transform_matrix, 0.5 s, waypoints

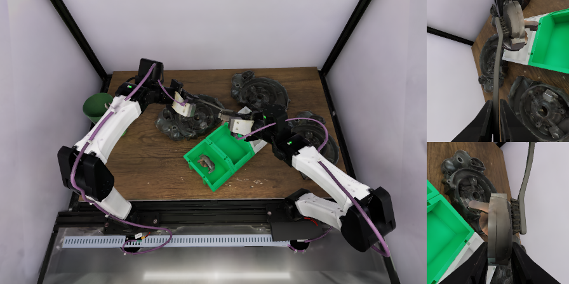R 303 -114 227, 70 57 -43, 63 -20 75, 22. L 363 33 276, 23 -80 -55, -57 35 -75, 6. Camera -141 -13 916, 46 -1 -89, -6 -100 -2
right matrix: -0.343 0.627 0.699 0.303 0.798 -0.198 0.569 -0.114 0.495 0.753 -0.433 0.227; gripper: 0.022
left matrix: -0.788 -0.569 0.235 0.363 -0.489 0.347 -0.800 0.033 0.374 -0.746 -0.552 0.276; gripper: 0.006

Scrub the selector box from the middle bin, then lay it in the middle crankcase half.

right matrix: -0.346 0.626 0.699 0.303 0.797 -0.197 0.571 -0.115 0.496 0.754 -0.431 0.226; gripper: 0.000
left matrix: -0.792 -0.572 0.211 0.361 -0.479 0.369 -0.796 0.027 0.378 -0.732 -0.567 0.273; gripper: 0.000
